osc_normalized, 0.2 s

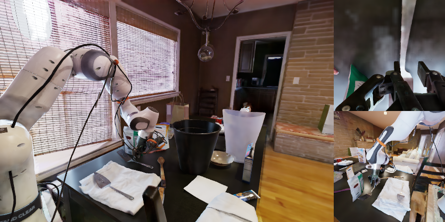R 562 187 44, -11 33 -94, -96 -28 2, 33. Camera 19 -610 556, 69 69 -21, 71 -71 1

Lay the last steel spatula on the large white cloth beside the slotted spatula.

[0.000, 0.008, -0.027, 0.000, 0.000, 0.000, 0.26]
